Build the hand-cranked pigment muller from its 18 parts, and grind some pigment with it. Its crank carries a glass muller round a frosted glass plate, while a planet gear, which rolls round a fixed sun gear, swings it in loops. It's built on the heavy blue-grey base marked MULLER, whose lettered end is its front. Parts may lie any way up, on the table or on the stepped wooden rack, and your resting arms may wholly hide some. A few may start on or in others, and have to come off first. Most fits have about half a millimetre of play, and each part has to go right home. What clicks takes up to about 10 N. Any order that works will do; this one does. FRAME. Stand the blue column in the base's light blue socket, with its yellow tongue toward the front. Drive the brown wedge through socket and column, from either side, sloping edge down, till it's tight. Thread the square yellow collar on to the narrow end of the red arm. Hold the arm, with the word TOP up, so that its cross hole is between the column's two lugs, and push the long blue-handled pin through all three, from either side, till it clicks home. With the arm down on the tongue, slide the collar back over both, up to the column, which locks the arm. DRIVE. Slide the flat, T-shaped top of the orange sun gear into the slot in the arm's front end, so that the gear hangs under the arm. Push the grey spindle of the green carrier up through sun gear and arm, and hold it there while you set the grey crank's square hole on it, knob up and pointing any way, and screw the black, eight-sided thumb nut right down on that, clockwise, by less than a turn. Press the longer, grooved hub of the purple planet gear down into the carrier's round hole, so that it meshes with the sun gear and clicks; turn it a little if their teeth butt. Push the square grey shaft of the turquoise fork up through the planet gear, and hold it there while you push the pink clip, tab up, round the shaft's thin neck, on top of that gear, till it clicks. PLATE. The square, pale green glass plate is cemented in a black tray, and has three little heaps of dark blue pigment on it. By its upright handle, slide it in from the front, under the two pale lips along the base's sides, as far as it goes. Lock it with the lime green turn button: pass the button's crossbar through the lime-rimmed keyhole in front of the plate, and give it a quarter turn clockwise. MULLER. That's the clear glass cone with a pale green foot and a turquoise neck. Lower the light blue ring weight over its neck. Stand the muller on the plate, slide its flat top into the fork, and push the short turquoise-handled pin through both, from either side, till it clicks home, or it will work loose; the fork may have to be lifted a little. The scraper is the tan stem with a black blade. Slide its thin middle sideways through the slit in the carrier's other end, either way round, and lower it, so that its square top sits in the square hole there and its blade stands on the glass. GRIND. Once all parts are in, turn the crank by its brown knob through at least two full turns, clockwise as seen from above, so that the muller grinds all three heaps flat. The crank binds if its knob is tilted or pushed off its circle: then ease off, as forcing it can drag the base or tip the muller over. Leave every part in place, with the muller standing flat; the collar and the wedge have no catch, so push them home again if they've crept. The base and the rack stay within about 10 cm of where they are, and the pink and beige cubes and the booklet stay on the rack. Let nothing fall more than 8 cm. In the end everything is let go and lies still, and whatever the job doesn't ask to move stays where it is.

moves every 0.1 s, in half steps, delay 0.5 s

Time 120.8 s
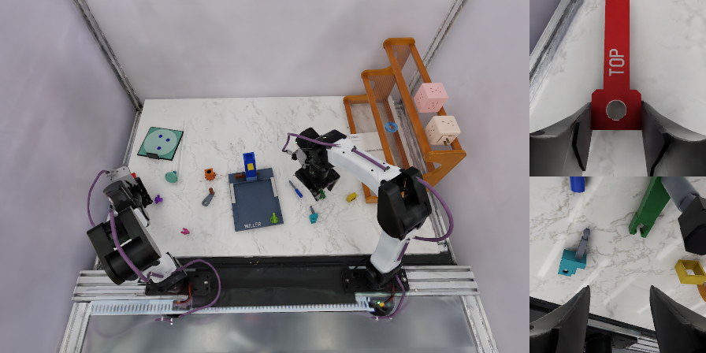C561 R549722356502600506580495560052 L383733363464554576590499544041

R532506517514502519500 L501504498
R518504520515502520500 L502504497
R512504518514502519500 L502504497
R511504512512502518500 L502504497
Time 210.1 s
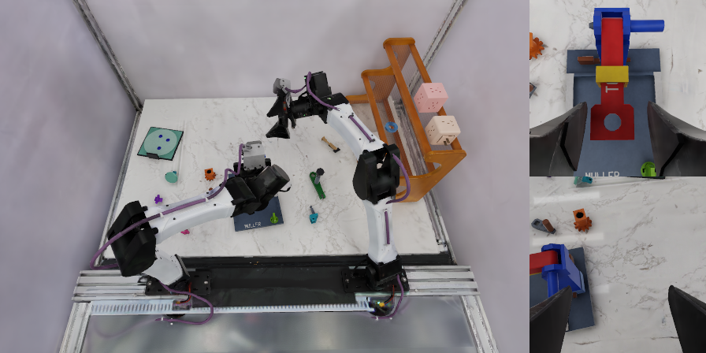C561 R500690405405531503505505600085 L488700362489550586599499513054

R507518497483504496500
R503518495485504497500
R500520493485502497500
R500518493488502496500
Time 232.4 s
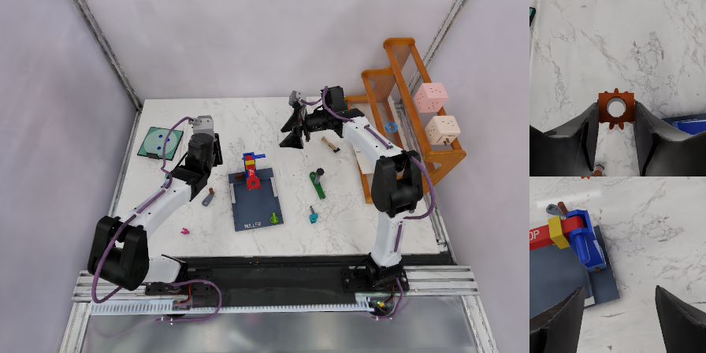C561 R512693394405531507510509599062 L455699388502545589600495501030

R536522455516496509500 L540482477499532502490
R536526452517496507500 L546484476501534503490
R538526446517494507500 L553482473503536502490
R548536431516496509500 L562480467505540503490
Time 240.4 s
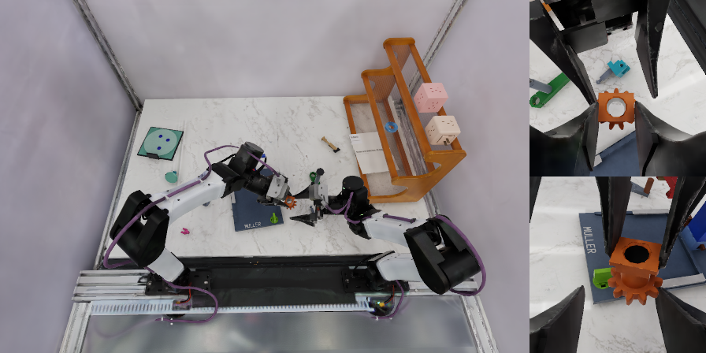C561 R518713340402516510507481598062 L519703341587542476463524410030

hold
hold
R501502498500500500460
R501500498500500500460
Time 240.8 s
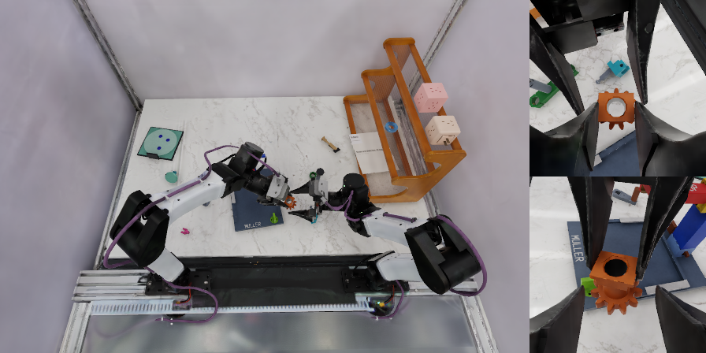C561 R517710342402514513510479597062 L518704341587542476463524410030

R501500498500500500460
R500500500502500501460
R502500501502500501460
R502500501502500501460
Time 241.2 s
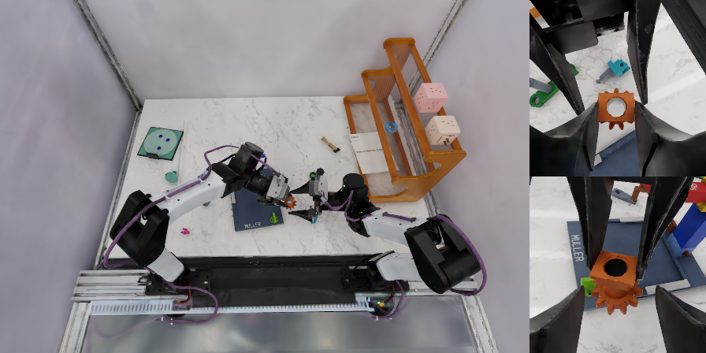C561 R517710342402514512509479597046 L518704341587543476463524410030

hold
hold
hold
hold
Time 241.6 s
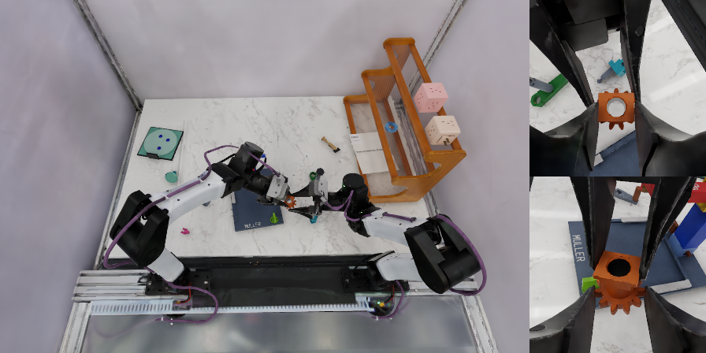C561 R517710342402514512509479597042 L518704341587543476463525410030

L501500498499502502515
L501500498499502502515
L501500498499502502514
R501506496 L503498502
R502510494 L507494505
R502510494 L507494505
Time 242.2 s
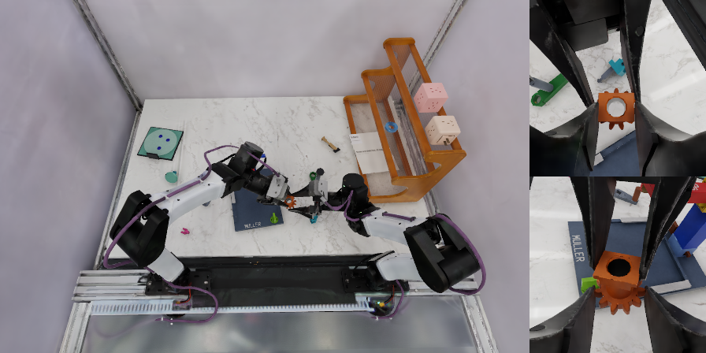C561 R517710342402514512509479597042 L518704341587543476464525410030

R502510494 L505496503
R502510494 L505498503
R502508494
R501508496
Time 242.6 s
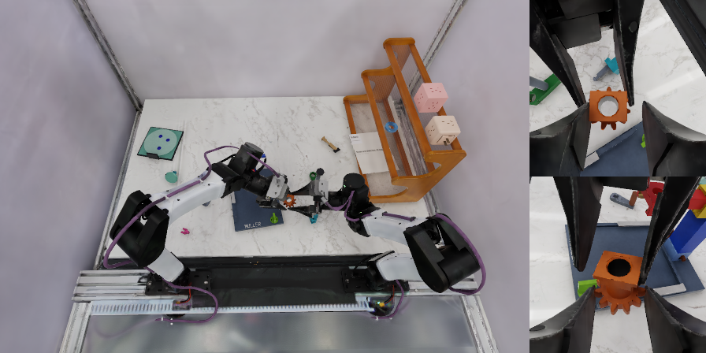C561 R517709342402512513509477597042 L518704340587544475463523410044

R501506496
R499504497
R501504498
hold
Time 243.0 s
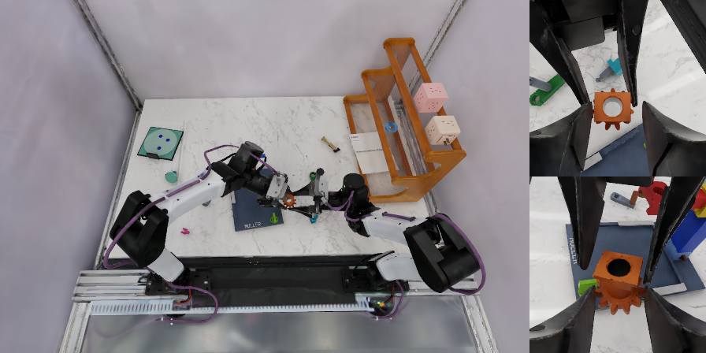C561 R517710342402512512509477597042 L518703341587543476463524410044

hold
hold
hold
hold
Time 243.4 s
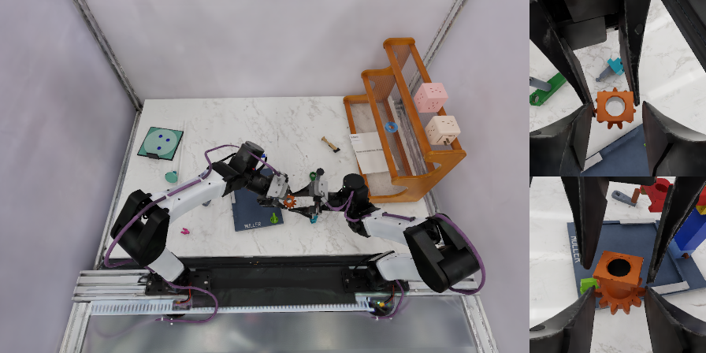C561 R517710342402513512509478597042 L518704341587544476463523410044

L494484498
L488470496
L485458494
L479450492
L481458489
L484468489
L484480491
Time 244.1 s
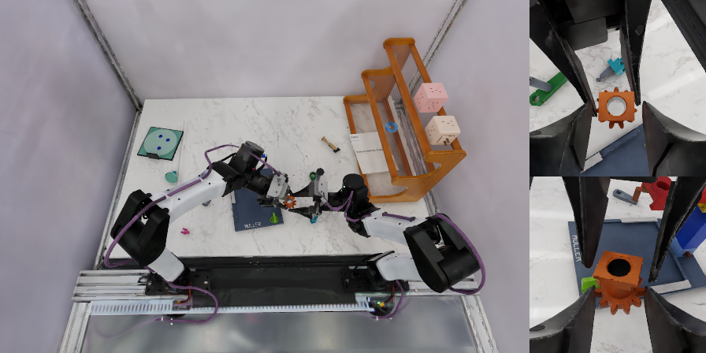C561 R517711342402513512509479597042 L518703341587544475463524410044

L486488495
L488486496
L490486498
L491486496
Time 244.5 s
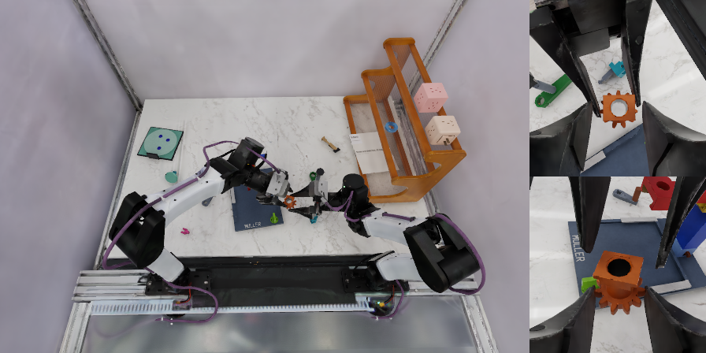C561 R517711342402513512509479597042 L518698340586544475462524411044

L495488497
L497496498
hold
L499506502
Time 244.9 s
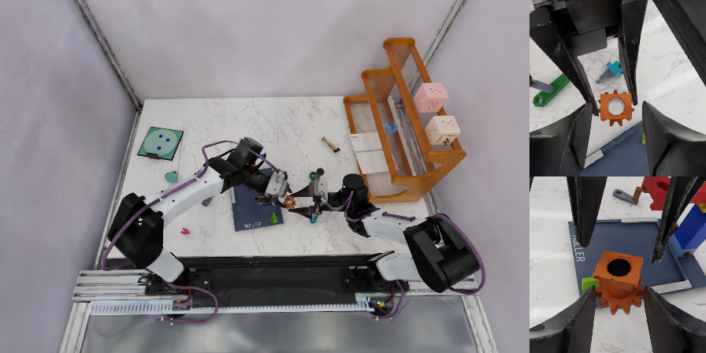C561 R517711342402513512509479597042 L517698340586544474462523411044

L500506500
L500506500
L500504500
L500506500
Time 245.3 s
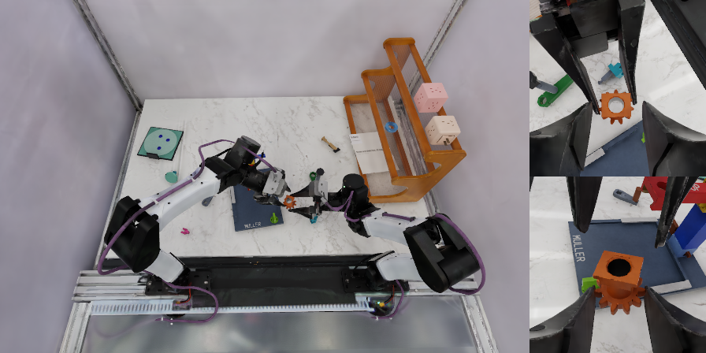C561 R517711342402513512509479597042 L516696340587543475462524411044

L500504500
L500504500
L500504500
L500504500
L500504500
L500504500
L500504500
L500504500
L500504500
L500504500
R494500501500506500490 L495498504496496502540
R492500502499512502490 L488492506492494504540
R486500503499522504490 L474482516484490509530
R481504504500532507490 L464470524476486513500
R478502507500542510490 L452460537473482511500
R477496516501550513490 L438464540469478510500
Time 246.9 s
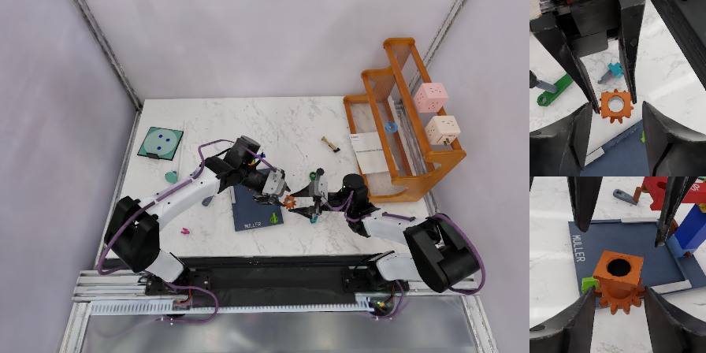C561 R517711342402513512509479597042 L516696340587543475462524411056

R483492525501548513490 L441478529470480508500
R488490531501550513490 L436484529469480506500
R492488533503552514490 L438486530473480501500
R491490528503552514490 L435484538475478497500
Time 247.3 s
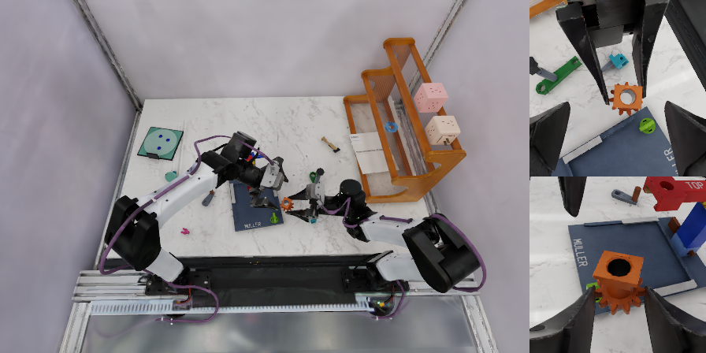C561 R514712339403513519517481597042 L512693345587545478467517407085

R492492526503552514490 L431482547478476497500
R494488530501556516490 L434478546479478495500
R497484532503554517490 L440478544482480495500
R494482530502560518490 L441480539482480495500
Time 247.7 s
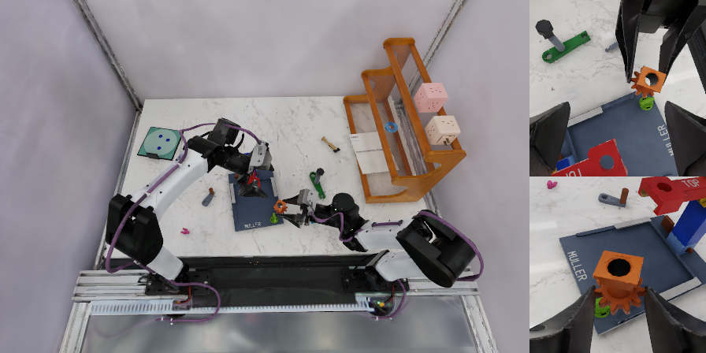C561 R509713339407510535533483593042 L501691352587546483479504402085

R490476532502564521490 L442480538482480495500
R483470532505570525490 L451480532483484496500
R479460537505574528490 L462482527486486495500
R484460537506576531490 L482486509491494496500
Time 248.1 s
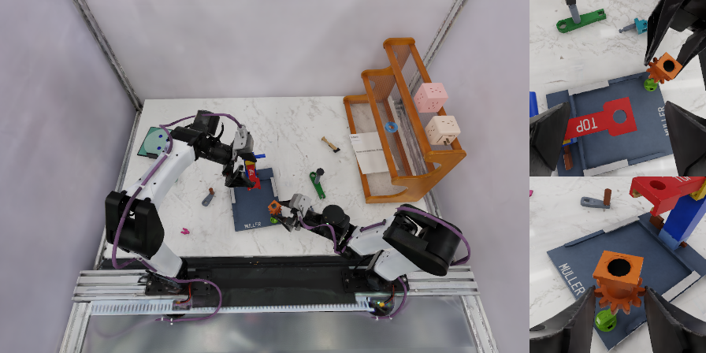C561 R505715339414509550549485586042 L489689361590544493495495400085

R489464534504576529490 L495488497493498495500
R494470530502576528490 L503488495496502495500
R496478524499576526490 L505486496
R496482519497574525490 L504486498
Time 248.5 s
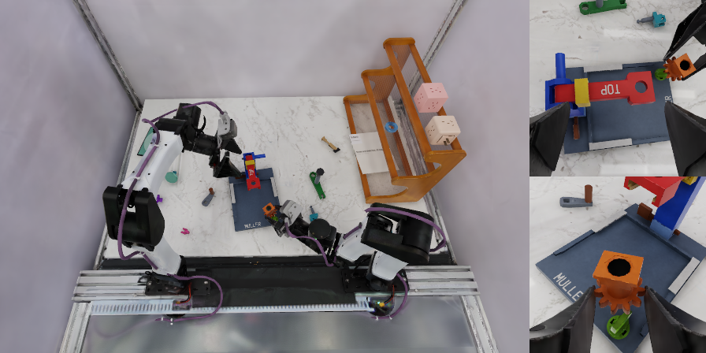C561 R500718339427507568567486573042 L480688368590543500506488401085

R497488515497570522490 L503488499
R503494517496562517490 L503490499
R507498517496554512490 L501494498
R511496515497542508490
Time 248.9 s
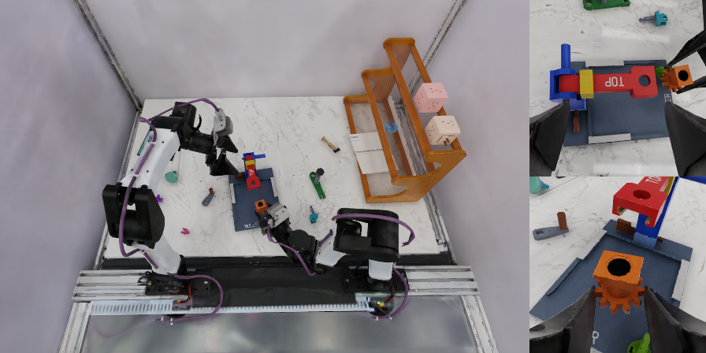C561 R494715342450499586586492550042 L479688368590543500507485401085

R513496514499530504490
R510498514499520502490
R509498516500514500490
R504496519500510500490
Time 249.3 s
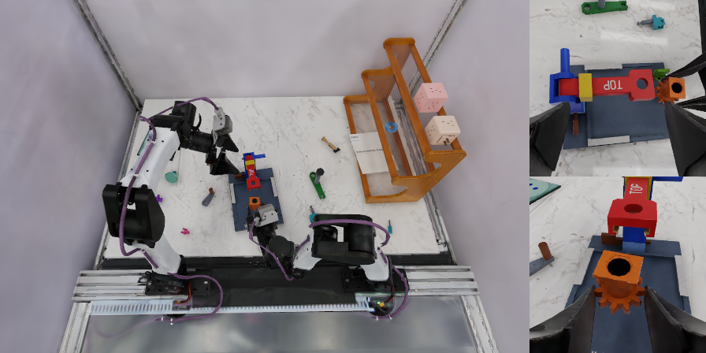C561 R490714344475496597597502525042 L479687368591541500506485401085

R504496519500510500490
R503496517500508500490
R502498511501508498490
R503502507499506497490
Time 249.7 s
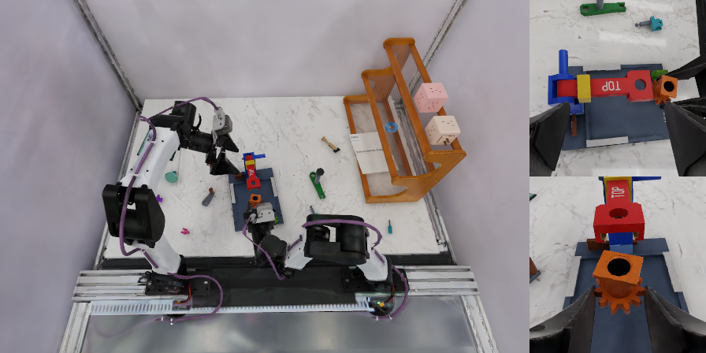C561 R490714346485497599599505515042 L479686368591541499506485401085

R504502505499506497490
R504498505499506497490
R504498505
R504500505
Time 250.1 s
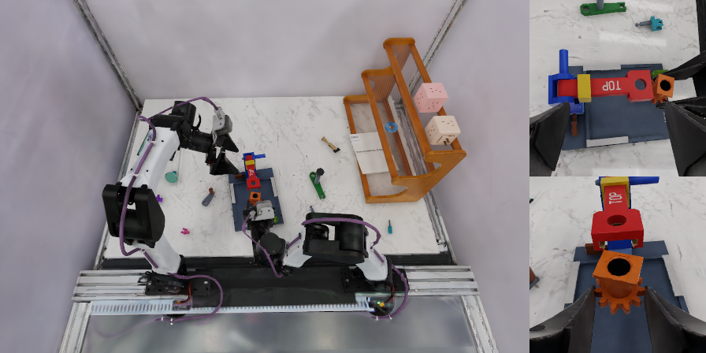C561 R490714347487496599599506513042 L479686368591541499506485401085

R505502503
R505504503
R502504501
R500502500
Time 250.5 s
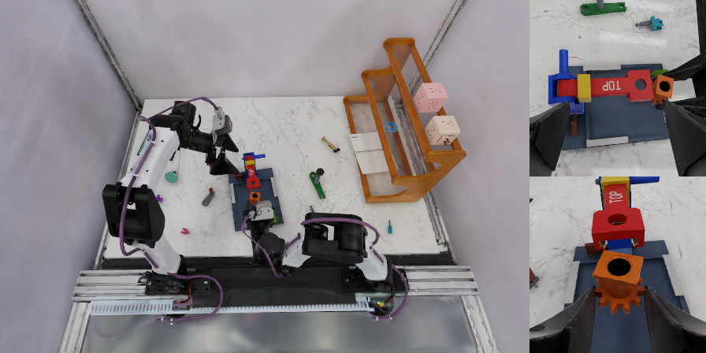C561 R490714348488496599599506513042 L479686368591541499506485401085

hold
hold
hold
hold
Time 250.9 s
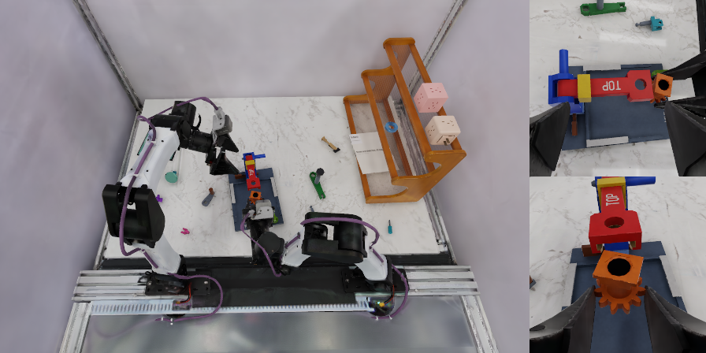C561 R491714348490497599599505511042 L479686368591541499506485401085

R499500502
R498500503
R498500506
R497500508
R497500508
R494500508
R493500507
R493498507
R491496506502494501490
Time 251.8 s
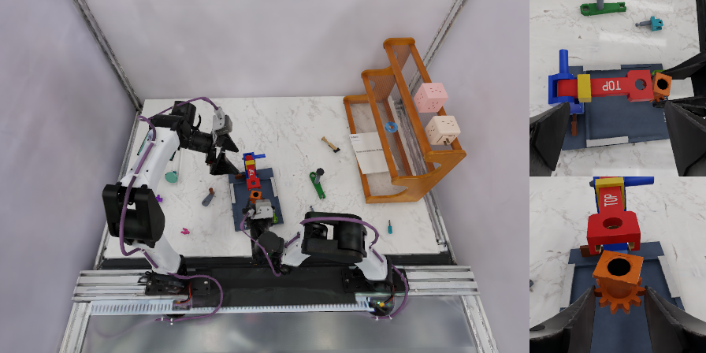C561 R491714349491497599599505510042 L479686368591541499506485401085

R491494503502494501490
R490492500501494503490
R491494499501494503490
R491494499501494503490
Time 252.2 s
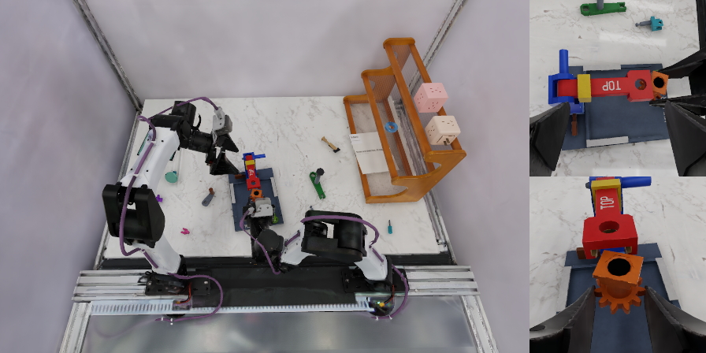C561 R491714350492497600600504508042 L479686368591541499506485401085

R491492499501494503490
R491492499501494503490
R493492500
R496490499
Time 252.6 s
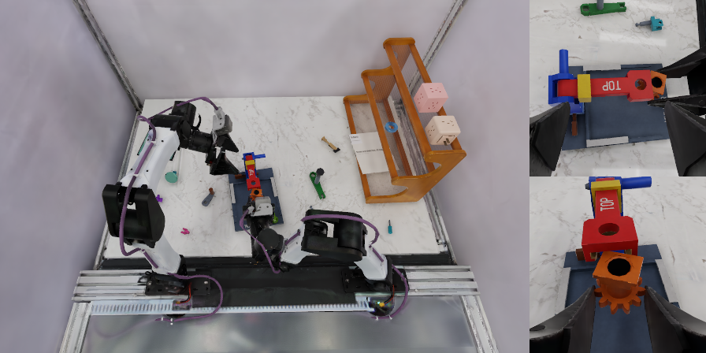C561 R491714351491497600600503509042 L479686368591541499506485401085

R498490499
R500490500
R503490499
R503494499
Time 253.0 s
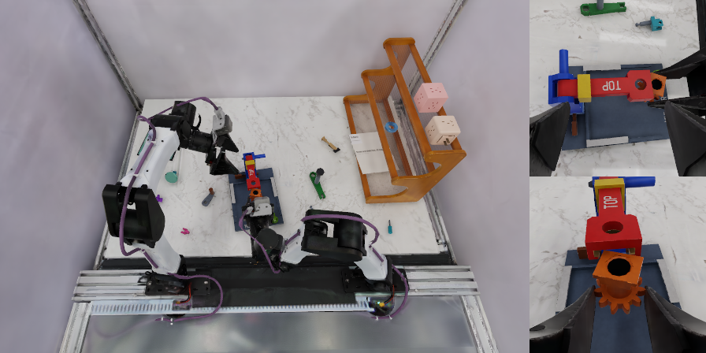C561 R490714350489497599599502511042 L479686368591541499506485401085

hold
hold
hold
hold
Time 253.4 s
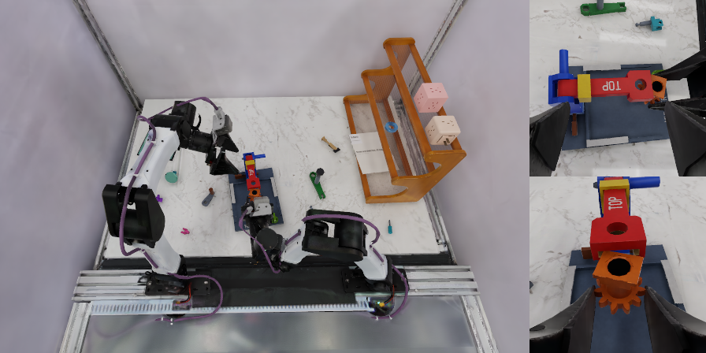C561 R490713350488497599599504512042 L479686368591541499506485401085

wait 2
R500500500497502501490
R496498502496504499490
R488496499496502499490
R483496496497498501490
R482496497
R479494495499494504490
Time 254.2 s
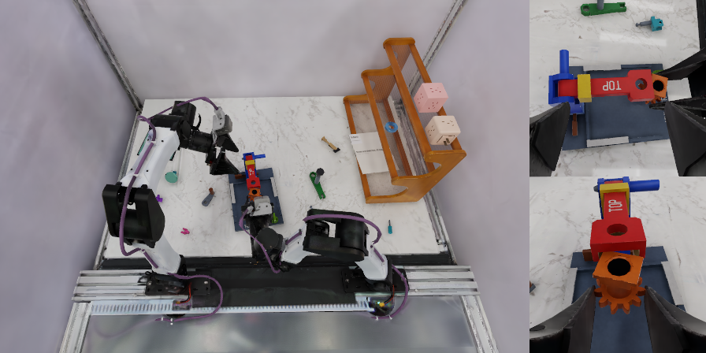C561 R490713350488497599599504512042 L479686368591541499506485401085

R473490493499492504490
R473490493499492504490
R471488492499490504490
R471488492501490506490
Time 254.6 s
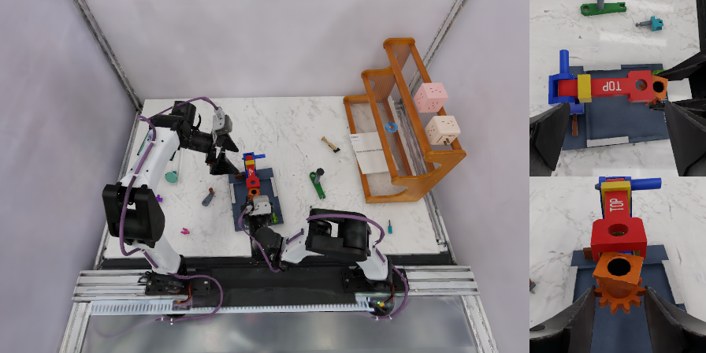C561 R489713350488498599599503512042 L479686368591541499506485401085

R474490492501492506490
R476490493502492504490
R476490493502492504490
R476490493502492504490
